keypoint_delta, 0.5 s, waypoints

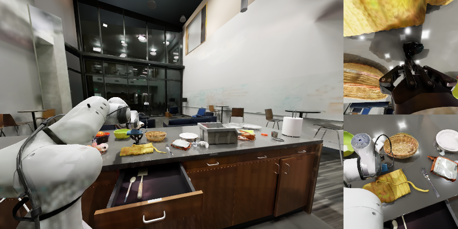R -363 420 1093, -2 95 30, -100 0 -7, 15. Camera 436, 0 13 99, 100 1 0

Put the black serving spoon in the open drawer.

R514414480487501500516501502
